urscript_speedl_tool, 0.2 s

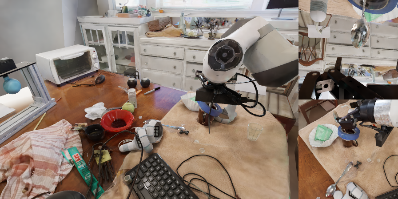R 261 294 618, 30 54 79, -94 3 33, 87. Camera 513, -2 53 85, 100 3 0

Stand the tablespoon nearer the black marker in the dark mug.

halt
